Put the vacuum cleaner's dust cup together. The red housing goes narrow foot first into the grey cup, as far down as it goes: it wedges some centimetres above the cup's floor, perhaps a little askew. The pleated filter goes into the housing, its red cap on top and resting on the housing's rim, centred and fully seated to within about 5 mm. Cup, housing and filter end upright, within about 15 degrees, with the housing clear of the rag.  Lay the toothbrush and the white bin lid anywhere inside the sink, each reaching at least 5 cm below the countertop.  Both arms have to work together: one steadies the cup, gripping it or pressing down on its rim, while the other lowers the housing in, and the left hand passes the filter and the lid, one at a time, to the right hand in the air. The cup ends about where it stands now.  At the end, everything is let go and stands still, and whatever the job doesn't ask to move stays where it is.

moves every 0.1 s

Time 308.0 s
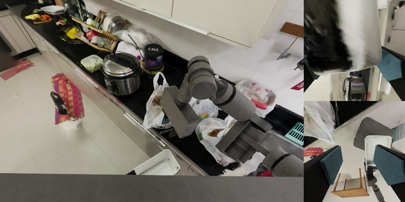C550 R518625319486599497539503408052e575591303 L486661285585500553500600501073e404626198 E500548

R521531534503505502485
R525534536503506502485
R525535537503506501488
R525536536503506501493
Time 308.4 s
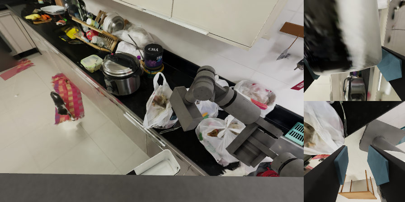C550 R528642337482598504530510405031e587598301 L486661285585500553500600501073e404626198 E500548

R524537536503507502500
R520542532504507503500
R517545527505506504500
R513545520504505504500
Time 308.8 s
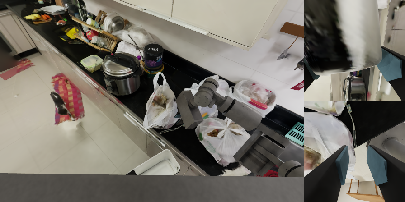C550 R536660351477596513520518404030e594604296 L486661285585500553500600501073e404626198 E500548

R509544515503505504500
R506538511503504503500
R506532509503503502500e498514487
R505525507502503502500e497511489
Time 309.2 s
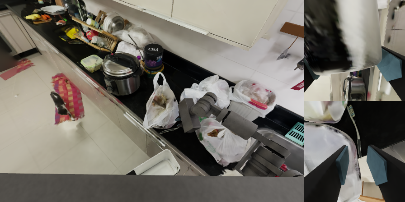C550 R539676356474595520514524404029e595610291 L486661285585500553500600501073e404626198 E500548

R502520505501502502500
R501513503501501501500
R501508501
R501503501
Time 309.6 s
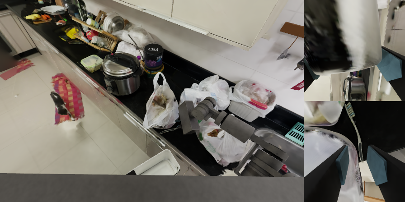C550 R540681357473594521512525404029e594612289 L486661285585500553500600501073e404626198 E500548

hold
hold
hold
R499505501502501502500
R499510502503502504500
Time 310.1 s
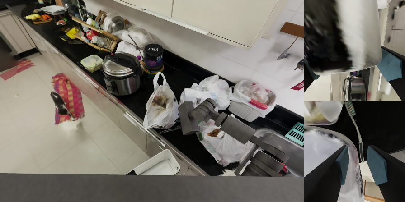C550 R539683358471593523510527404029e595614288 L486661285585500553500600501073e404626198 E500548

R499518502505502506500
R499523503507503507500
R498523502505503506500
R497521502504502505500
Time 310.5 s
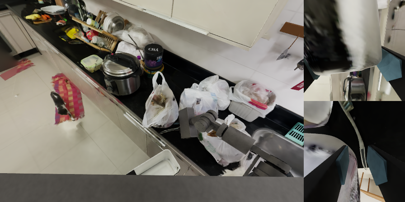C550 R538691359464588532504536407029e596618282 L486661285585500553500600501073e404626198 E500548

R498515502502501502500
R498509500
R499503501
hold
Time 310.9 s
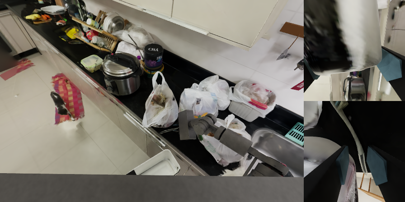C550 R538696360463586534503537407029e595619281 L486661285585500553500600501073e404626198 E500548

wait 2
R500500500
R500501500
R500502500500501501500
R500502500
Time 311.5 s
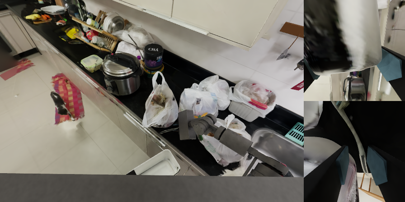C550 R538696360463586535502538408029e594619281 L486661285585500553500600501073e404626198 E500548

R500502499
R500502500501501500500
R500500500500500500500
R500500500500500500500
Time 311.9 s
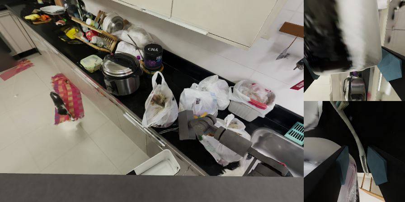C550 R538696361462586535501538408029e594619281 L486661285585500553500600501073e404626198 E500548

hold
R500500499
R501499499
hold
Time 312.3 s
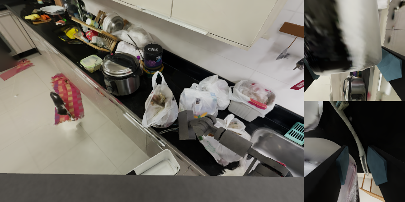C550 R538696361463586536501539408029e594619280 L486661285585500553500600501073e404626198 E500548

hold
hold
hold
R500500500500502499493
R500500500499503499493
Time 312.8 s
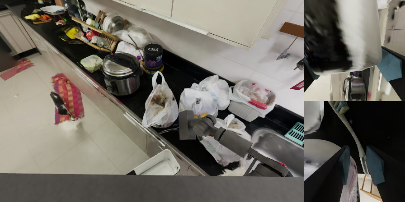C550 R538696361464586536500538408025e594620280 L486661285585500553500600501073e404626198 E500548

R499501500499505499488
R500501501499507498490
R499501500499507498495
R499501500499507498500
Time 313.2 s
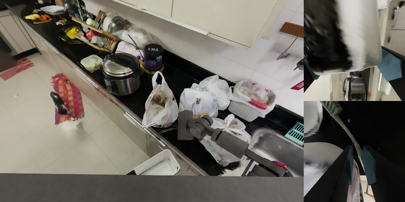C550 R538696361468587538493537407015e592620280 L486661285585500553500600501073e404626198 E500548

R499501499499504498500
R499500500499503499500
hold
hold
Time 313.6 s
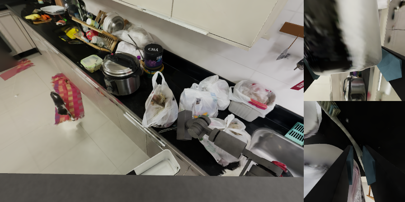C550 R538697361472588538489536407014e590620280 L486661285585500553500600501073e404626198 E500548

hold
hold
R500500500500500500495
R500500500500500500495
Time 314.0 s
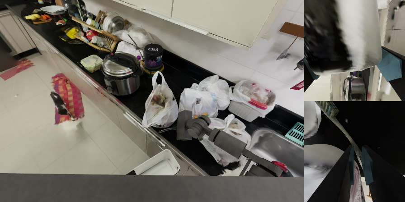C550 R538697361472588538489536407011e590620280 L486661285585500553500600501073e404626198 E500548

R500500500500500500495
R500500500500500500495
R500500500500500500495
hold
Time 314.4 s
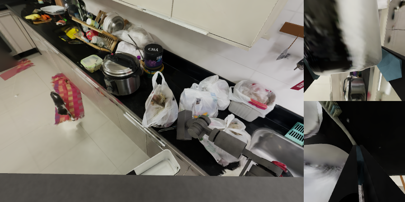C550 R538696361472588538489537408000e590620280 L486661285585500553500600501073e404626198 E500548

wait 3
R500500500500500500505
R501500500
hold
R500498500502500500500
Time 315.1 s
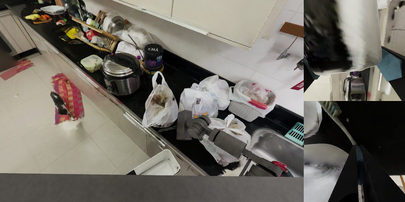C550 R537696361472588538489537408000e590620279 L486661285585500553500600501073e404626198 E500548

R500494500504501500500
R499494502506502500500
R498495505508502500500
R497498507508502499500
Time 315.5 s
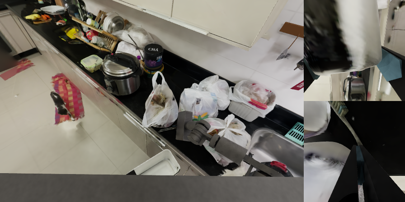C550 R537694363474584548486546412000e591622276 L486661285585500553500600501073e404626198 E500548

R496500509507502499500
R495501509507501499500
R496501509507502499500
R497503505504502500500
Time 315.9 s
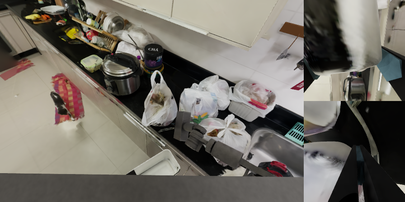C550 R536695367477579557485555418000e588623274 L486661285585500553500600501073e404626198 E500548

R498504502
R499504501e502498503
R500504501
R501502501
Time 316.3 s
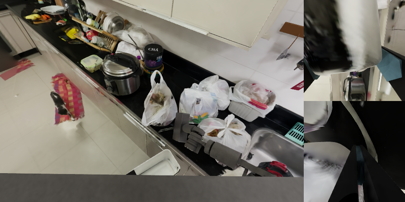C550 R535697366476579557484555418000e587623274 L486661285585500553500600501073e404626198 E500548

hold
hold
hold
R502499497499501499500
R504500494498503499500
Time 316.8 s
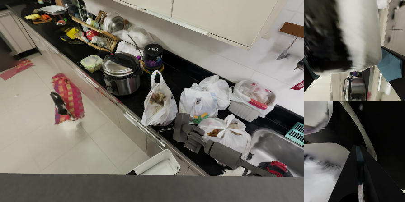C550 R535697366478579557484555418000e587623274 L486661285585500553500600501073e404626198 E500548

R504500491496505500500
R505500488494505499500
R504500487494505499500
R503499488494506500500
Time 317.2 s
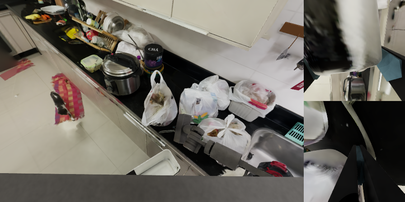C550 R538697361484584551478548415000e587624273 L486661285585500553500600501073e404626198 E500548

R503500487494506500500
R502500487494505500500
R501500487494505500500e501498504
R500500488494505500500e501497505
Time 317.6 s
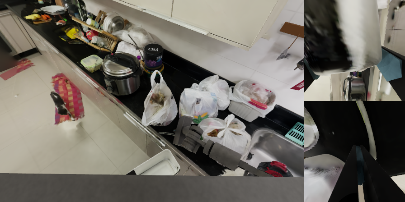C550 R539698355487588545471540413000e587624273 L486661285585500553500600501073e404626198 E500548

R501500488494505499500
R499500487494505500500
R499500491496504500500
R499500495497503500500
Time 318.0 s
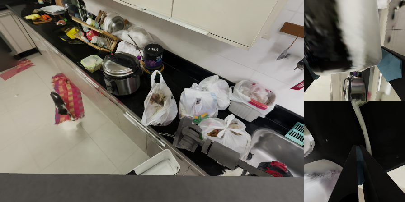C550 R539698350491592538464532412000e585623274 L486661285585500553500600501073e404626198 E500548

R499499497
Re504498503
Re504498503
hold
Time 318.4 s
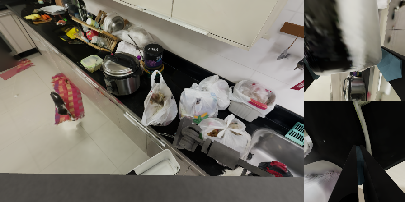C550 R539698349491593536463531412000e586623274 L486661285585500553500600501073e404626198 E500548

hold
hold
R500496501
R500492501
R498490500499499499500
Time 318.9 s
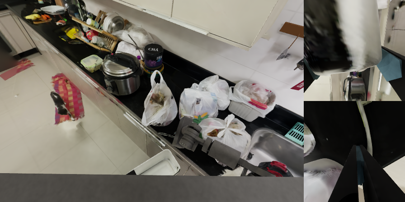C550 R539696349492593536464531412000e585622275 L486661285585500553500600501073e404626198 E500548

R497490499497499499500
R494494497492498498500
R490497494488497497500e483480525
R490496496490497497500e484479523
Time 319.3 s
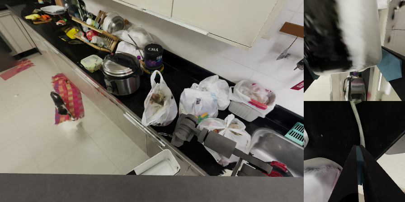C550 R536694347493597523467520408000e581617282 L486661285585500553500600501073e404626198 E500548

R493497498492497497500
R495498498495498498500
R497498499497499499500
hold
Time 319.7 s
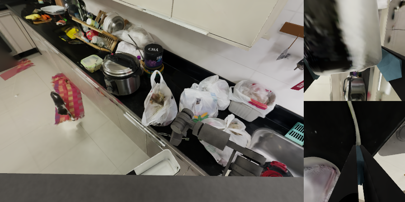C550 R534694346496599515470513406000e577613286 L486661285585500553500600501073e404626198 E500548

hold
hold
hold
R500500500500500500525
R500499501500500500525
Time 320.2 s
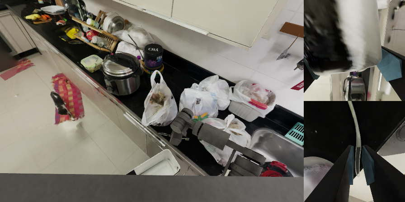C550 R534693346496599515470513406019e576612286 L486661285585500553500600501073e404626198 E500548

R499500500500500500513
hold
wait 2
R500503500
R500507500
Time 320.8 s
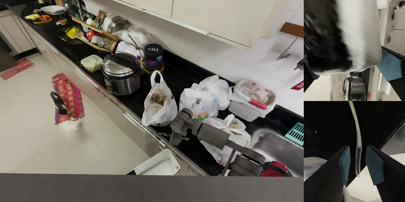C550 R534694346496599515470513406025e576612286 L486661285585500553500600501073e404626198 E500548

R500508500
R500509500499501500500
R500507499
R500503499
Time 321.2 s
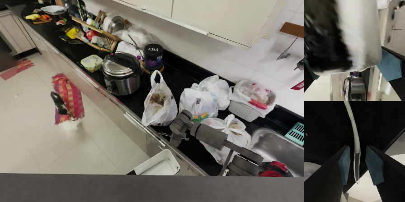C550 R534698346496599514469512406025e574612286 L486661285585500553500600501073e404626198 E500548

R500502500e504496505
R500503500e504495506
R503501502
R500500501
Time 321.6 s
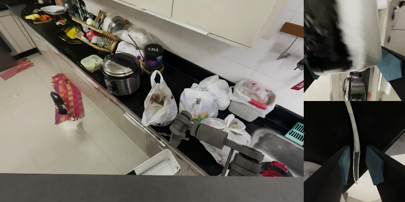C550 R534698346496599514470512405025e575611287 L486661285585500553500600501073e404626198 E500548

hold
hold
hold
R500500500500500500495
R500500500500500500495
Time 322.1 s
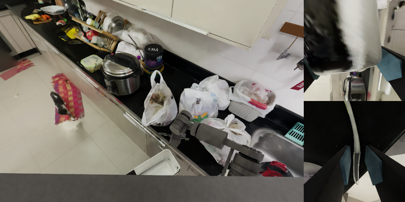C550 R534699346496599514469512406023e575611287 L486661285585500553500600501073e404626198 E500548

R500500500500500500491
R500500500500500500491
R500500500500500500492
R500500500500500500493
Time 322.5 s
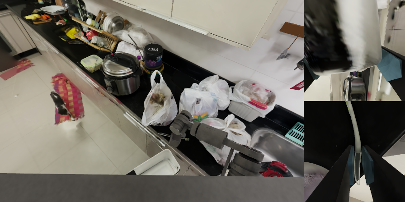C550 R534699346496599514469512406011e575611287 L486661285585500553500600501073e404626198 E500548

R500500500500500500495
R500500500500500500495
R500499500500500500495
R500495499500500500495
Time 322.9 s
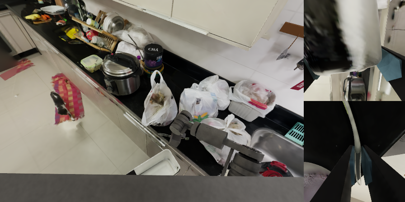C550 R534698346496599514470512406010e575611287 L486661285585500553500600501073e404626198 E500548

R500490498500500500505
R500479495
R500470493
R500459492
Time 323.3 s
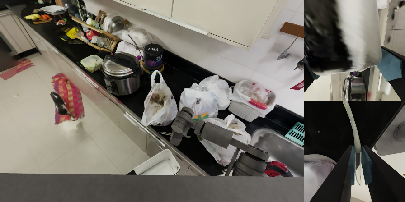C550 R534687343496599514470512405010e580611288 L486661285585500553500600501073e404626198 E500548

R500450491
R502445495503498498500
R504443497505495496500e510486515
R506443500506493495500e507483517
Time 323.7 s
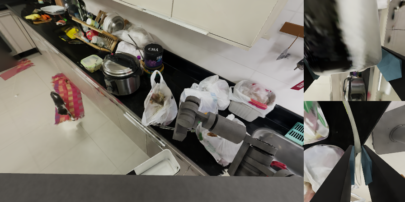C550 R535667340499599517473516405010e585609292 L486661285585500553500600501073e404626198 E500548

R509443503507493493500
R515445504507494494500
R521447505507494495500
R536460507503504501500
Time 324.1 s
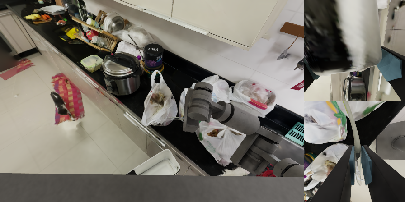C550 R542643341507596527485528405010e588601298 L486661285585500553500600501073e404626198 E500548

R547473508500514508500
R553481508498516509500e531507495
R555485508498515508500e529508493
R554485507498515508500
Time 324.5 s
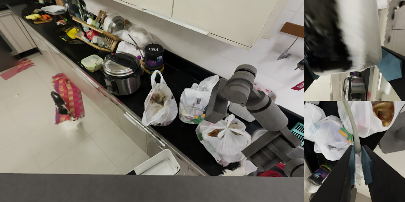C550 R564633345500597525461523411010e601603297 L486661285585500553500600501073e404626198 E500548

R555485508498515508500
R556486508498515508500
R556485508499515508500
R556485507499515508500e525497495
